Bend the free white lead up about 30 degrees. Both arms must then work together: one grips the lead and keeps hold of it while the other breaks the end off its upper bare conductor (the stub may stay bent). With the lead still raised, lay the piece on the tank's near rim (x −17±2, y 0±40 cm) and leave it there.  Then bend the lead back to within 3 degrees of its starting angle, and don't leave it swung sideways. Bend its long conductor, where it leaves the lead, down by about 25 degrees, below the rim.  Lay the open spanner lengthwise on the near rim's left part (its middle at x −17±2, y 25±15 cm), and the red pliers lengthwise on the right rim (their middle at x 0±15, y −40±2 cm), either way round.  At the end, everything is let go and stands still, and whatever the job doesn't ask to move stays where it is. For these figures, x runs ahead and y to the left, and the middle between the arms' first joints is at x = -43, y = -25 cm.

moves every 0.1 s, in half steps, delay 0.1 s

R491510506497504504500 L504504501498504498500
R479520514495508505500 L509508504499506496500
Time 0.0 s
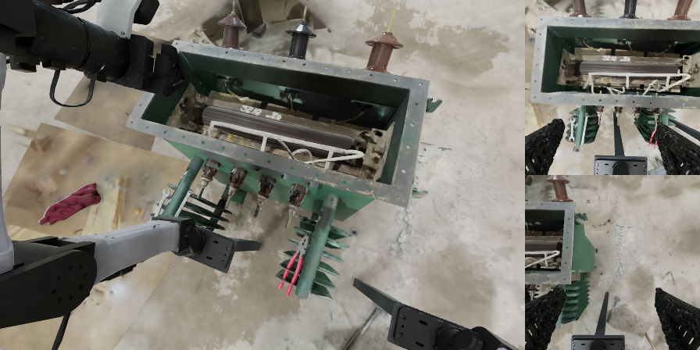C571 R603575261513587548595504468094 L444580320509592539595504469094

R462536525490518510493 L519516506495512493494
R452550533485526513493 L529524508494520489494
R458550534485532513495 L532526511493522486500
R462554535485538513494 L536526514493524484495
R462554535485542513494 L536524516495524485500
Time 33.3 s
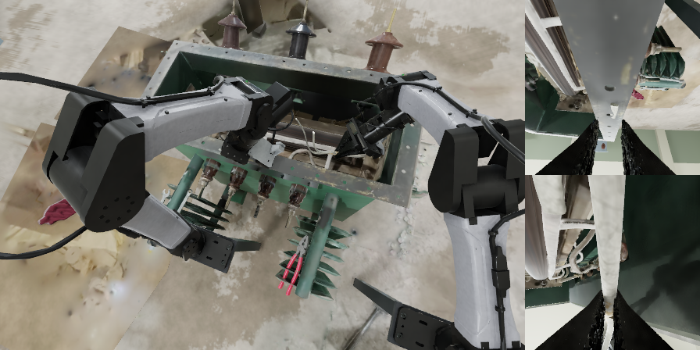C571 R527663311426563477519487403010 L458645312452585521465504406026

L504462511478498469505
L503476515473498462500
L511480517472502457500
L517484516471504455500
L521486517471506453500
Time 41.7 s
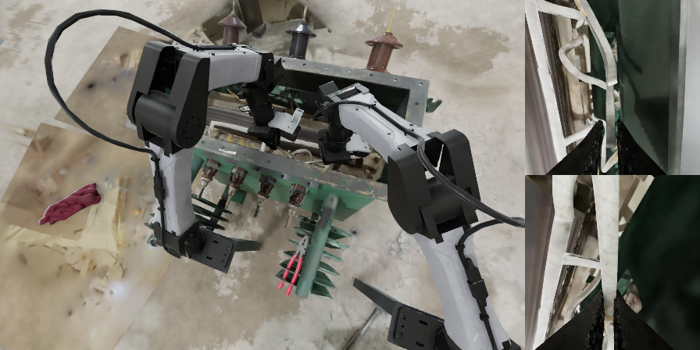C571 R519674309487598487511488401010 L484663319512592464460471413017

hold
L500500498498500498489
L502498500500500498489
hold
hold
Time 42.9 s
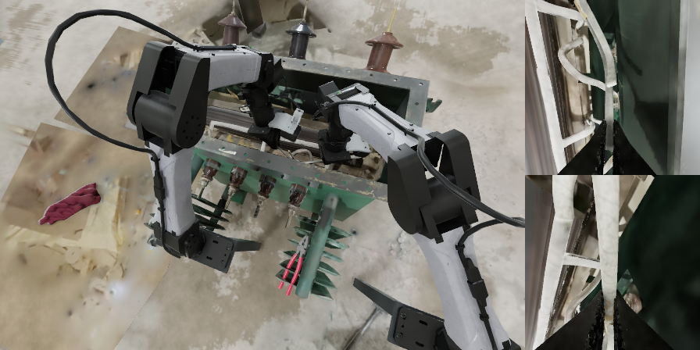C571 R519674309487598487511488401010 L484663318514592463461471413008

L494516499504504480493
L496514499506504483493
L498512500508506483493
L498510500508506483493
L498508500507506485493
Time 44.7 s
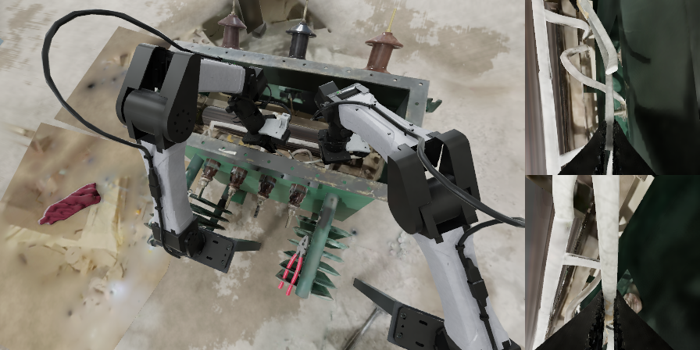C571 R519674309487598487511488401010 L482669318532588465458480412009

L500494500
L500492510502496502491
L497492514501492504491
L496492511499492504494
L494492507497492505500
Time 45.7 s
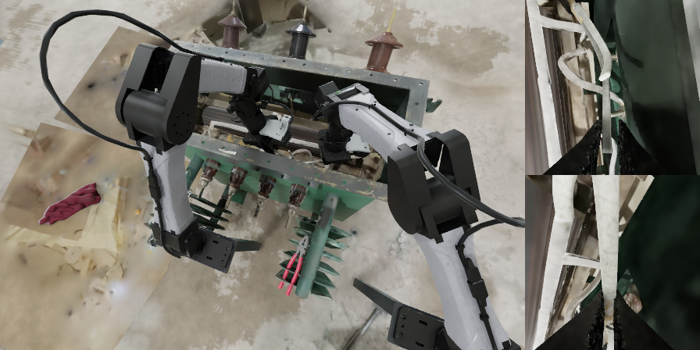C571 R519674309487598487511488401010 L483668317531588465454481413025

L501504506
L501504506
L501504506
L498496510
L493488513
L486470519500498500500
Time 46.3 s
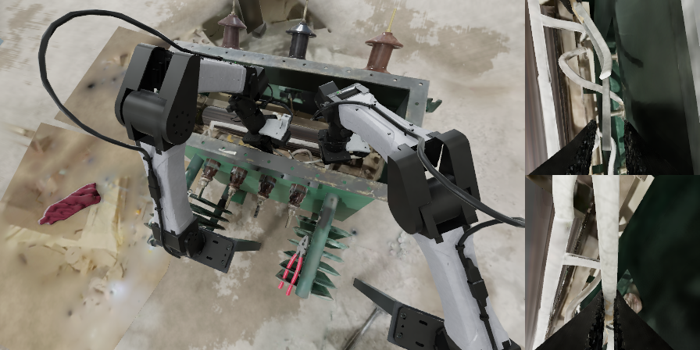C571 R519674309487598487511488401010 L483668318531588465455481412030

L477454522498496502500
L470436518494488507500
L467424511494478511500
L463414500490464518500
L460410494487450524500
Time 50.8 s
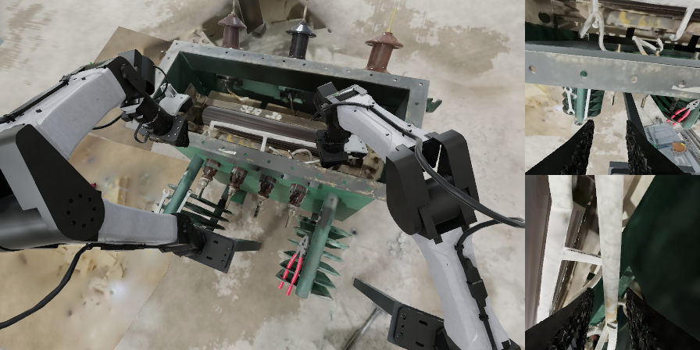C571 R517675309485598488511489401037 L420639316495600495596504474035

R538402512499496496500 L395498476502514500500
R544368515506488493500 L395498476502516500500
R550344516512478492500 L395500476502516500500
R556324504519462490500 L394502480502516500500
R555306501525450487500 L393504484502516500500
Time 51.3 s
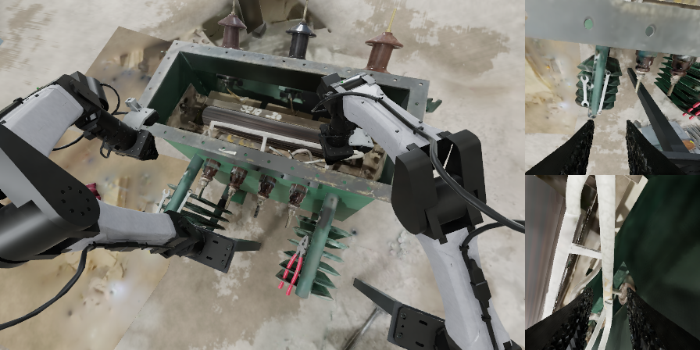C571 R520666310486598486515488402037 L399639308495600495597504474035

R550318484529428488500 L399520483502516500500
R549346461525412487500 L406534478502516500500
R541392429519390488500 L418554471502514500500
R529426412517376487500 L425570466502514500500
R517440410518364492500 L431582459502514500500
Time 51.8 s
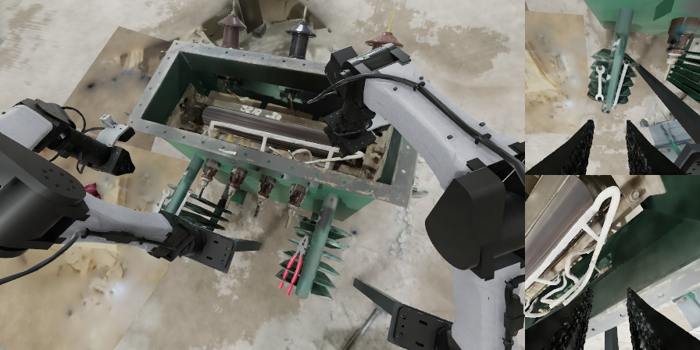C571 R524643302489599491555499416037 L380644301494600496596504473035

R507438426525358497500 L436590454500512498500
R506434442530358502500 L438590456502512500500
R505432446530358504500 L439590461502512502500
R503438446530358504500 L455596472503512505500
R500446443528356504500 L465602482503510505500
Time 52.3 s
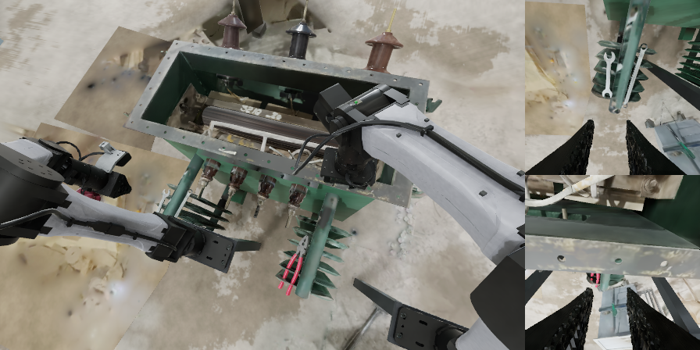C571 R524639281493599488598504482037 L369660291495600496596504472035

R487466446523356505500 L479606494505510507500
R473482452519356506500 L482608500506508509500
R458504458515358507500 L481608502506506511500
R449518459513358507500 L479608502508504512500
R441524461510358510500 L477606501508502512500
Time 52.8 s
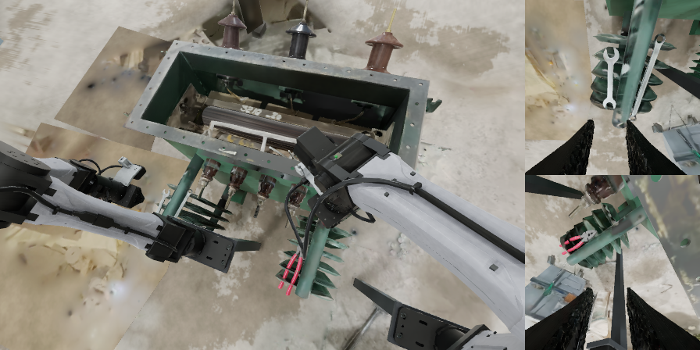C571 R518641266497599485578512562037 L367679288492600497595507469035

R436532462506358509500 L479602502508502512500
R435542460504360509500 L481582504506504511500
R438554456501360506500 L483562503506504509500
R440556455499364506505 L487538503505502507500
R439556459497366505505 L492524500
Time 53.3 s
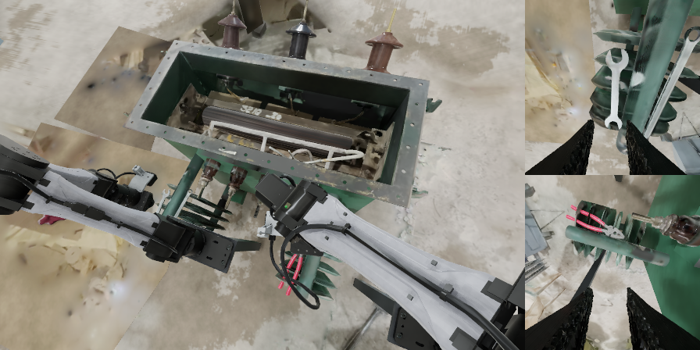C571 R504651255505598483504517598038 L365694288487599500594513469035

R448566473495384505500 L500520498
R455574489494402507500 L508518493
R459580510494424507500 L510520492
R463586519492436509500 L512520490497502495500
R463590521492444507500 L512516492
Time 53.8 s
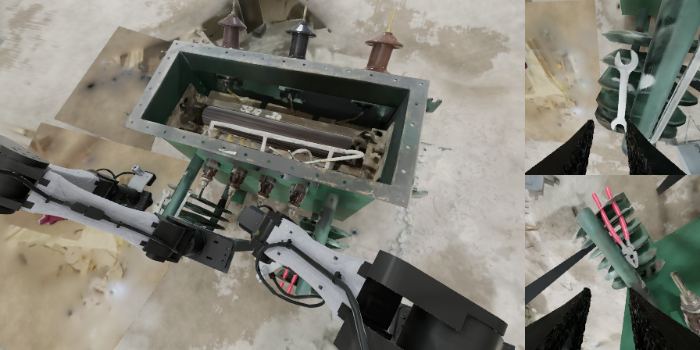C571 R496670247518596479448527581042 L364695289484599502594516469035

R466592517491446506500 L507510495
R467590513489448506500 L502504498
R467586511489450506500
R471564512491458506500
R477542512493466505500
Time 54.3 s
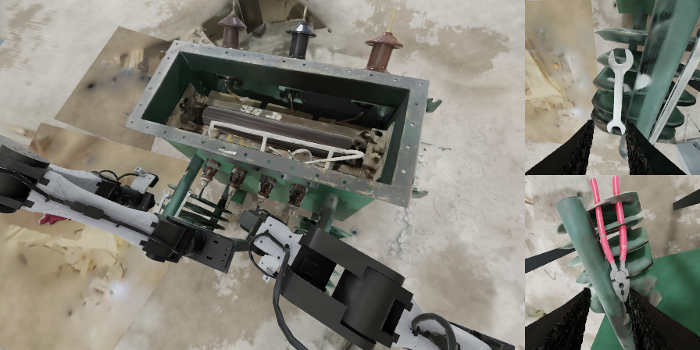C571 R493692247525594476429534562042 L365697288485599501594514468035

R481514512497476505500
R483496513499482506500
R487488512499488504500
R487488512500490502500
R489486512500492502500
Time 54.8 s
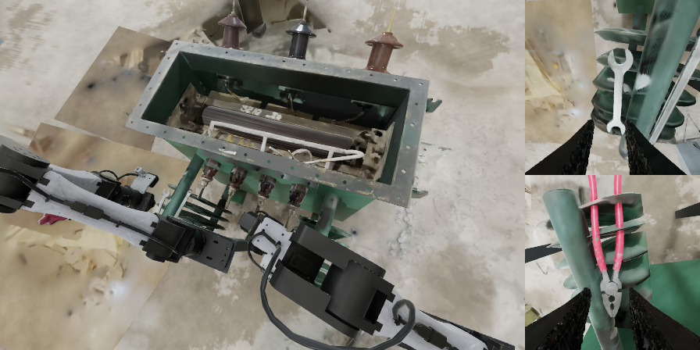C571 R491697247525594476423534554042 L365697288485599501594514468035

R490488510500492502500
R499488506498492500500
R506492501
R508492500
R508494500
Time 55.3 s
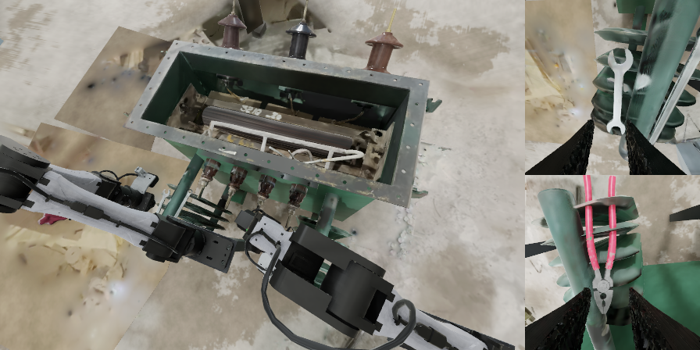C571 R489697248524594477420532551042 L365697288485599501594514468035

R506496501
R504498503
R504498503
hold
hold
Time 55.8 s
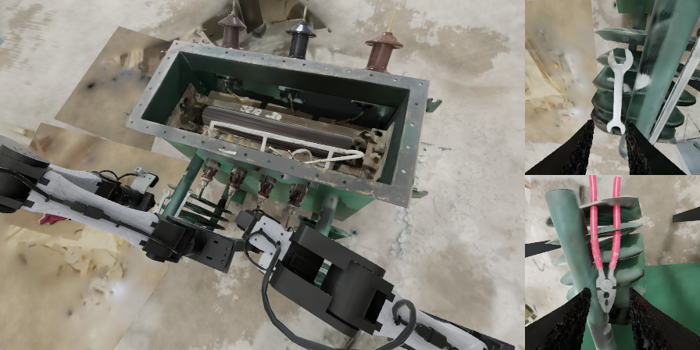C571 R489696248525594477420534550042 L365697288485599501594514468035

R504506501500502498500 L500508500500500498500
R506512499500504498500 L502516498
R513526499499506496500 L502530500499498494500
R517538495497508493500 L495534503499498496500
R515536495497508493500 L486524507
R511532498497508493500 L486520509500498500500
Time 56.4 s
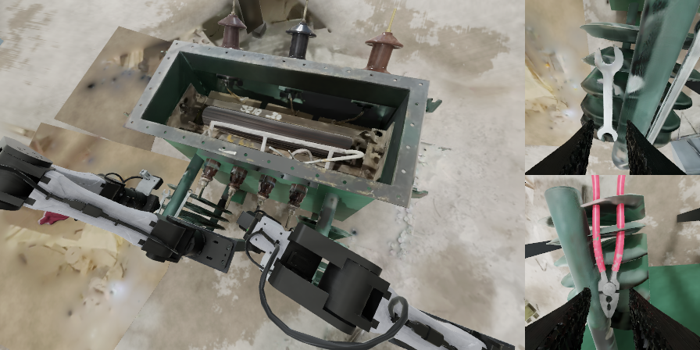C571 R491699247528593475421537550042 L367702286490600498594509468035

R504526503498508498500 L486518509
R502522502500508498500 L486518509500498500500
R509522498499508496500 L490516508
R507522495499508496500 L488514508500498500500
R505522497499508496500 L490514508
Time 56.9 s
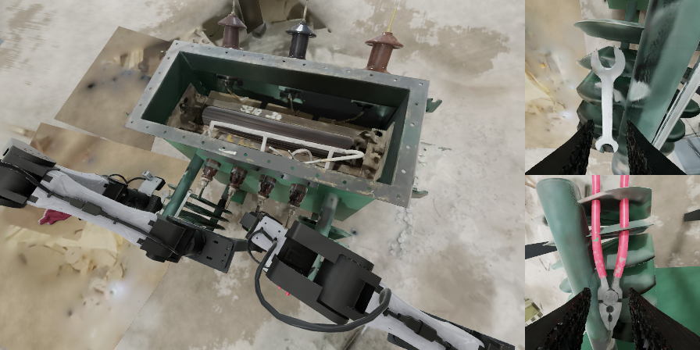C571 R492703247530592474423539550042 L367707287492600498594507468035

R505520497500506498500 L491514506500498498500
R505518497500506498500 L491512506
R505518495498506498500 L491512506
R505516497500506498500 L493508505
R503514496500506498500 L495504503
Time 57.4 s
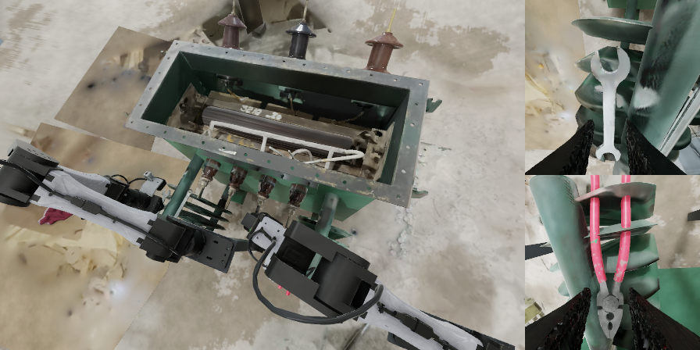C571 R493705246531591473423541549042 L366710287493600497595506468035

R500508498500506500500 L493500505
R500508500500506500500 L491498506
R500508500500506500500 L491498506
R500508500500506500500 L491498506
R500508500 L493498505
R498506500 L495498503
R496504501 L500500502
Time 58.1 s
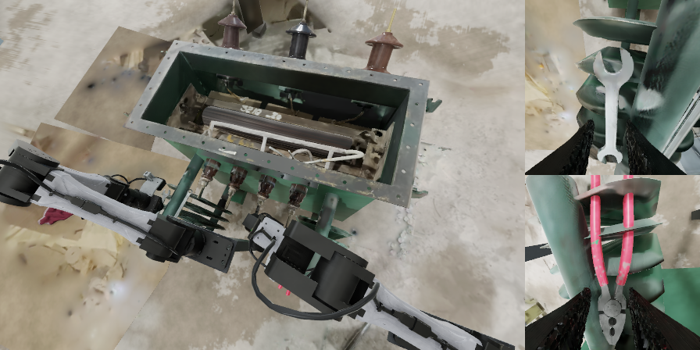C571 R494707246532591472425542550042 L365710287493600497595506468035

R494502501
R493500503
R496502501
R496500501
hold
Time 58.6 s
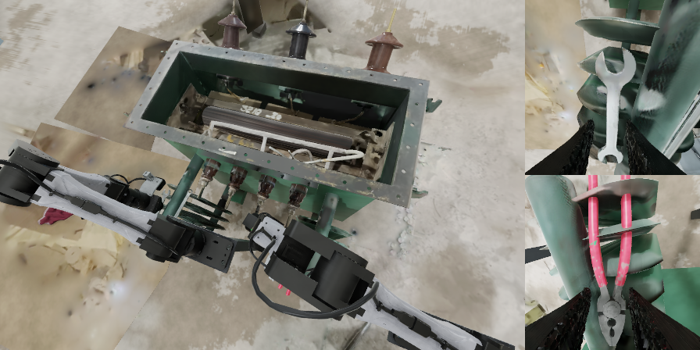C571 R494707246531591472425542551042 L365710287492600497595506469035

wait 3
R502504500 L502502500
R502506498 L500506500
R505512497500498498500 L502512500498500498500
R507516495499496496500 L502516500
R508520493499496496500 L502518500
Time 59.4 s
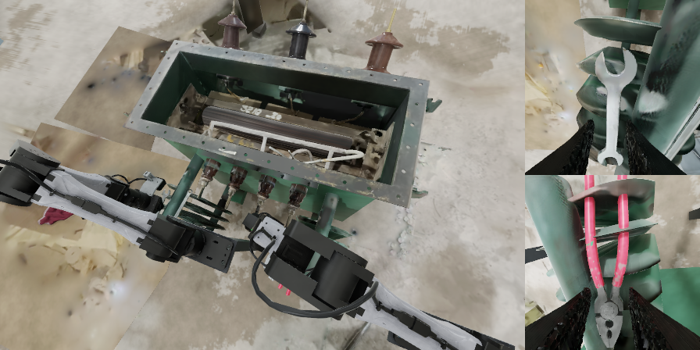C571 R493708246531591472425541552042 L365711287493600497595506469035

R507518495499494496500 L502518498498500498500
R507514495499494496500 L502512500
R505512497499494496500 L500512500
R505508497500494498500 L502512500
R507502497500494498500 L502512500
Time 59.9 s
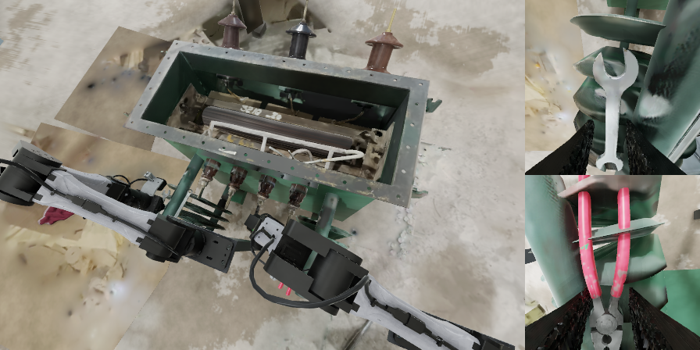C571 R494711246532590471426543551042 L365712287494600496595504469035

R507500497 L500512500500502500490
R507500497 L502512500500502500490
R507500497500494498500 L500512502500502500494
R507500497 L496512501
R507500497 L495512503
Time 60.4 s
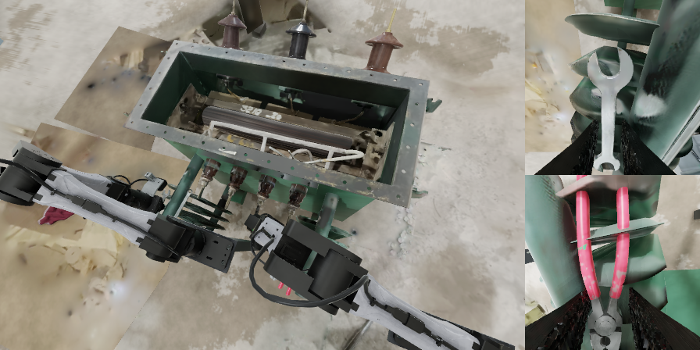C571 R494711246532590471425543551042 L366712287496600495595502469026

R507500497 L495512503
R507500497501496496481 L495512503501502504487
R507500497501496496481 L493512503503502505487
R504500501500498498489 L495508503501502504492
R502502502502498500492 L498508502
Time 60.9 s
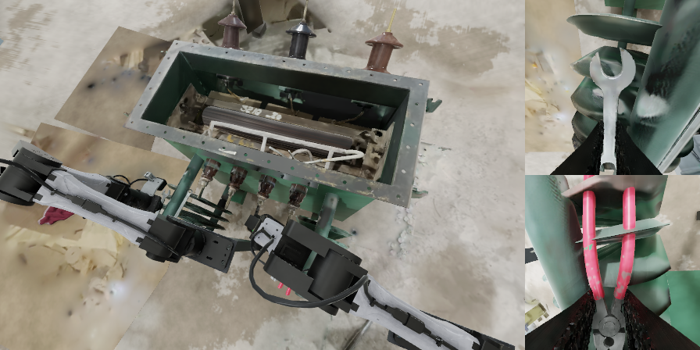C571 R495711245533590471425544550031 L365712287496600495595502469014

R502502502502498500492 L500508500
R502502502502498500493 L498508500
R502502502500498500478 L498508502502502502493
L498508502502502502493
L498508502502502502494
L498508502502502502494
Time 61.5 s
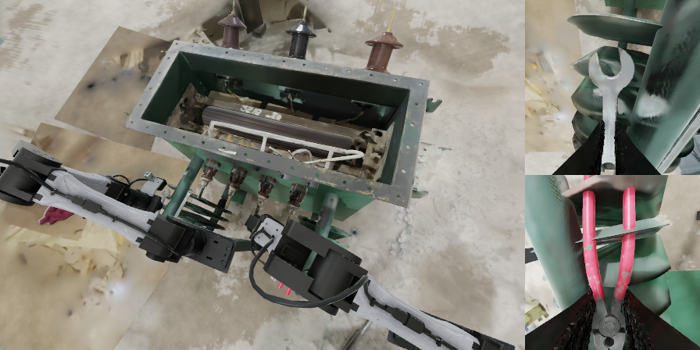C571 R495711245533590471425544550031 L365712287496600495595503469012

L498508502502502502494
L498508502502502502489
L500508500
L500508500
L500508500
L500508500
L500506500
L500506500
R498494502 L500494500
R495486505 L500482500
R492472509 L500468500
R487458512 L500454500
R485436513504498503490 L500428500
R481416514505498505490 L493404505
R481386514510498510490 L491386506
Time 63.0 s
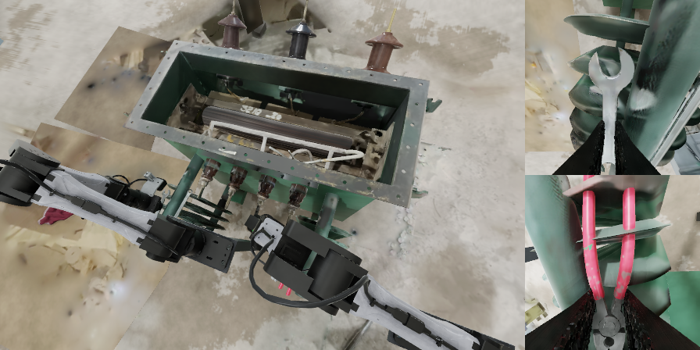C571 R495711245534590471425544549030 L366709287496600495595502469012

R475362513515500517490 L498380502
R467364510516500522490 L509396496
R461380512515502524490 L520414490
R463416511510504519490 L525444489497502493490
R474444509506506511490 L525464489497502493490
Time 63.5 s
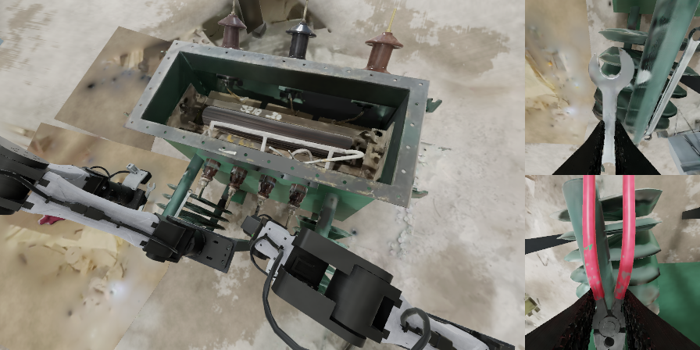C571 R495695246529594479420535548030 L362692289492600497595507469012

R480458506503506507490 L520476492
R483458505503506505490 L513478495
R483458505503506507490 L511478496
R483458505501506506490 L511478496
R483460505501506506490 L507478497
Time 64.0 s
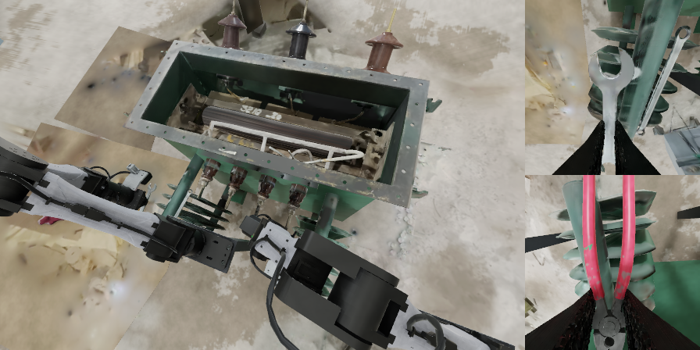C571 R494693246527594481419533548030 L365690287495600496595504469012

R483466503501506504490 L502484502
R492478498500506502490 L500492502
R499490494496506497490
R504498493496504497490
R501500494
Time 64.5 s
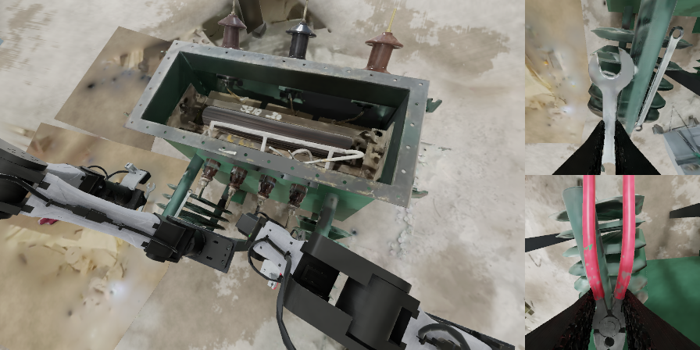C571 R492688247525595482419530550030 L365688287494600496595504469012

R496502497
R494502499
R494502499
R494502499
R494502501
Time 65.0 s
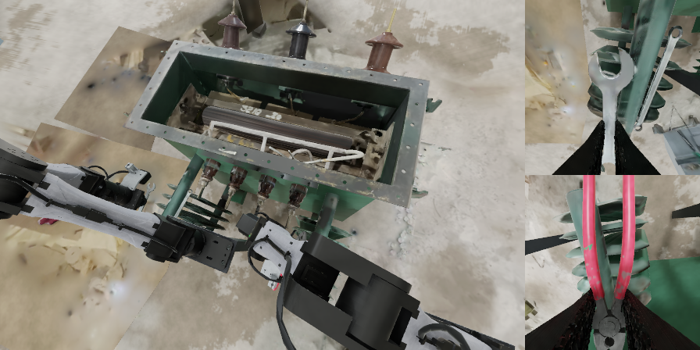C571 R493688246525595481420531551030 L365688287495600496595504469012

R496502501
hold
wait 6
R506486499502504500490 L500488502
R511470498504508503490 L501474504
R523430499509516506490 L503440507
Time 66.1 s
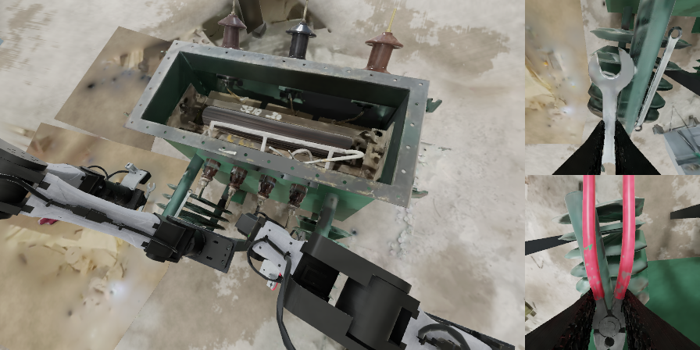C571 R492688247524595481420531551030 L365687287494600496595504469012

R531392498514524511490 L505414507
R532364505519532516490 L509394508
R531354508523534519490 L514390511
R540360506521538517490 L516390513497496493490
R552368505518540510490 L513390517497492495490
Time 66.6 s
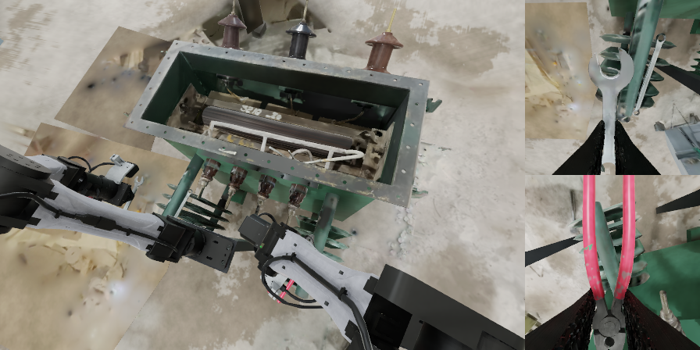C571 R497665245513598487425518563030 L365670289492600498594507467012

R562380509517546506490 L520406521497478495490
R568388516518550504490 L529420527497466495490
R584412540515568499490 L536440534497452495490
R596434559511584496490 L537448538497442495490
R605454575508598493490 L532450541498434500490
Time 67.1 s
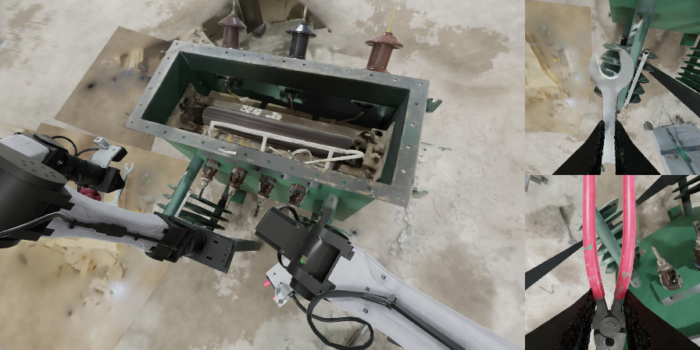C571 R507640246501600492446507584030 L370654294494600497598506479012

R608462580506604491490 L526448544498430502490
R606462579506606493490 L524446544499428504490
R601456582508606493490 L521444545499426506490
R593450591513606497490 L522444543497426505490
R588444598517606497490 L522444543497426505490
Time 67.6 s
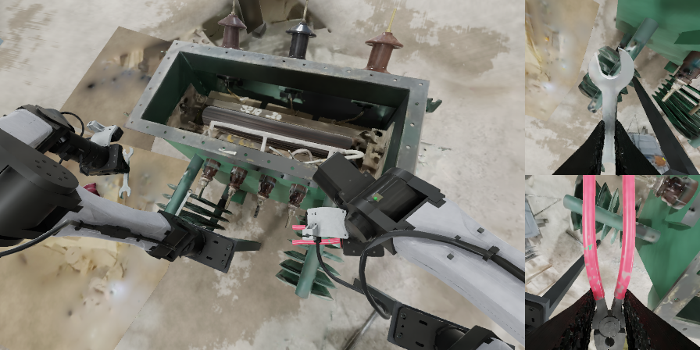C571 R529634258500599487510512599030 L378646303497600494599504515012

R583456603521604498490 L522446541496426507490
R580468605525602499490 L522450539496426507490
R577488610529600500490 L527460545501426506490
R574504618533598501490 L531466549503426507490
R570512633539598500490 L537478557507426508490
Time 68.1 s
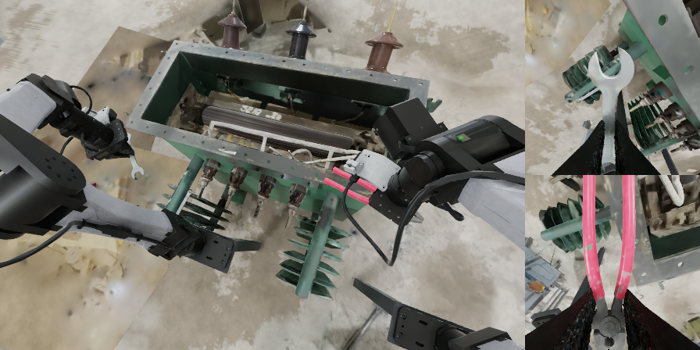C571 R545628271494600494568509572030 L385640312500600493586504551012

R567518647543598499490 L538486563509426508490
R570518656547598498490 L539490569512426509490
R572514662551600498490 L535492575514426509490
R578510665554602497490 L532494582518426510490
R581506668554604497490 L531498586520426510490
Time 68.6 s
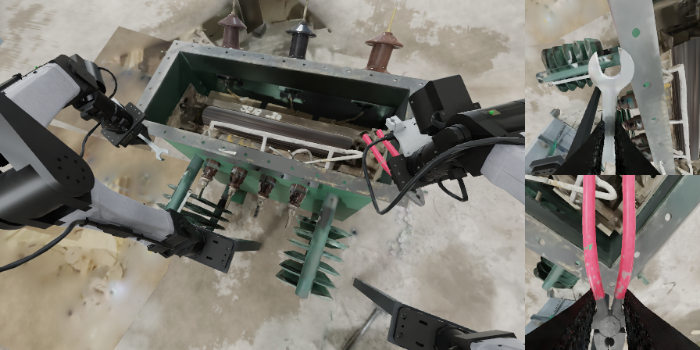C571 R556634285495600508597503523030 L397639320501600494562504579012

R577508659550594494490 L519506577516438510490
R571508648546584493490 L508512569511448508490
R557512618537560491490 L493524554503462507490
R544518593527542489490 L486532540497474505490
R535522575519526488490 L483536531493484505490
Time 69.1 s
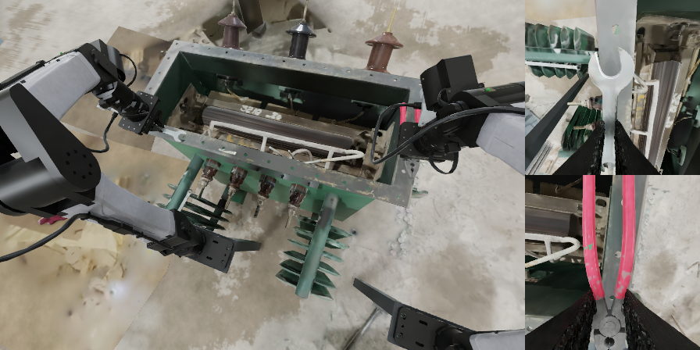C571 R564640300502598519597503476030 L404640328502600498537501593012

R531526566515516487490 L482536527491490506490
R532526562513512484490 L482536527491492506490
R531528558513510484490 L483536523491494506490
R531520556513508484490 L484530519492496507490
R530516553515508485490 L484526519492496507490
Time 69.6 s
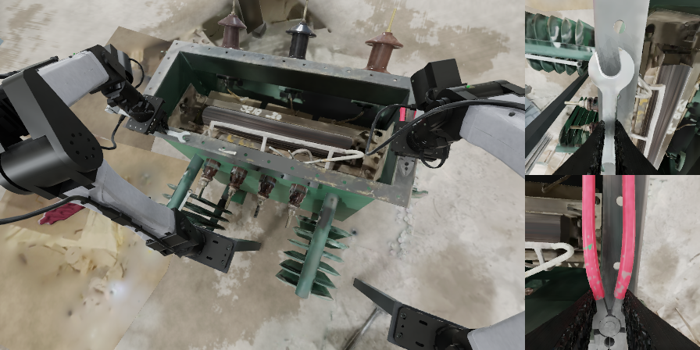C571 R564646302504599514596501471031 L404646329504600492533507594012

R529514549515508487490 L484518519496496507490
R529512545515506487490 L484514519496498507490
R527512545515506487490 L484510517498498508490
R528512543515506487490 L484510517498498508490
R528512543515506487490 L485510515498498508490
R528512543515506487490 L485510515498498508490
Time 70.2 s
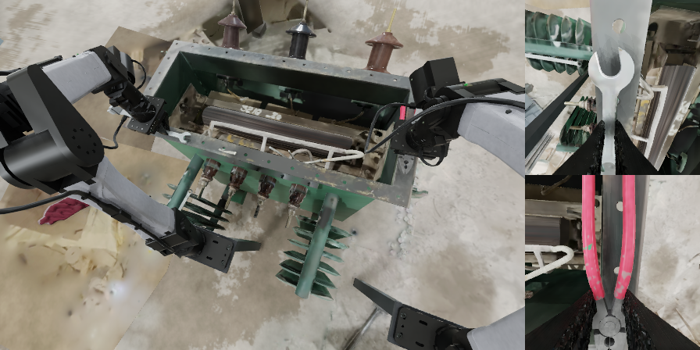C571 R564646303505599515596500470030 L404648329505599490533508594012

R526510540515506489490 L487510514498498508490
R522504533512506492490 L490506510498498508490
R515498526511504494490 L492502507499498506490
R510492519509504498490 L493500505
R503490513507502497490 L496500501
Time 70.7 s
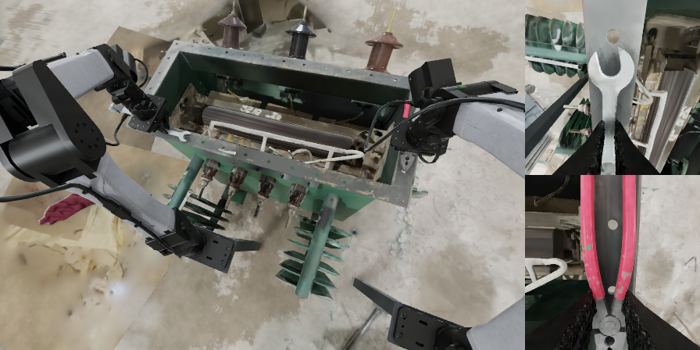C571 R567649307509598518595497468030 L403649331502599489532510594012

R500490508
R496492507
R494492507
R495492505
R495492503
R497494504
R498494502
R500494502
R500496500
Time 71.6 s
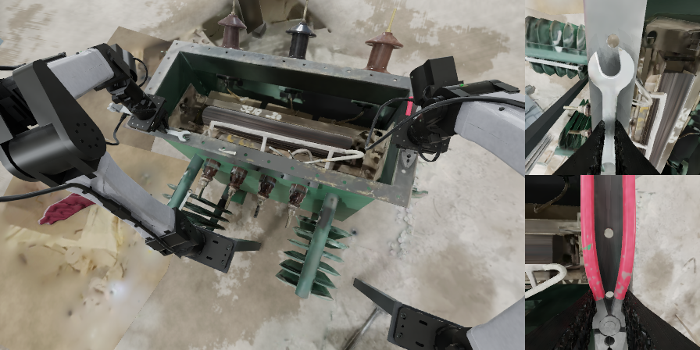C571 R568649308511597520594496467030 L402649331501599489532510594012

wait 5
R498498500 L500502500
R498500500 L500504500
R500506500 L500508500
R500510500 L500508500
R500512500 L500510498
R498516498 L501512496
R499518496 L501512494
R499518494 L504510493
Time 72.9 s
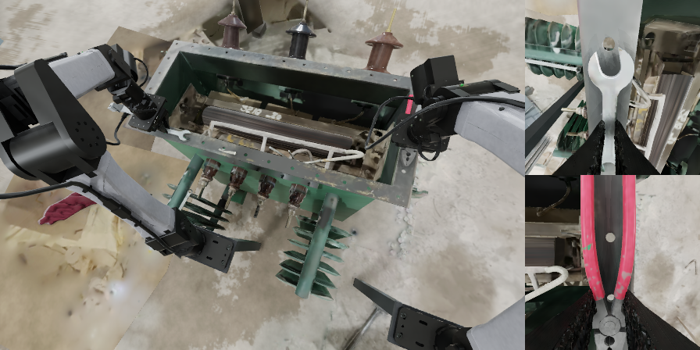C571 R568649309511597522594497467030 L402650332501599490532509594012

R500518490496500501528 L504510491498500500529
R500518490496500501528 L504508489498500500529
R500520488496500501522 L502508490498500500522
R499520484492498500500 L501504494
R500520480492500500500
